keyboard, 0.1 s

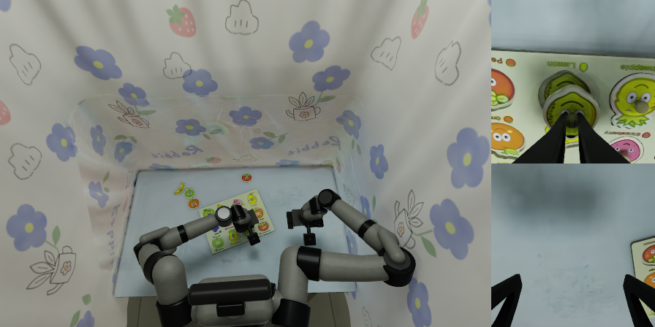R 204 1163 414, 0 100 1, -100 0 -5, 89. L -31 1261 439, 1 100 0, -91 1 -40, 11. Camera 1299, -2 85 52, 100 2 0

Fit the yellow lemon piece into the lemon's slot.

R> x1 L> d1 f2 x11
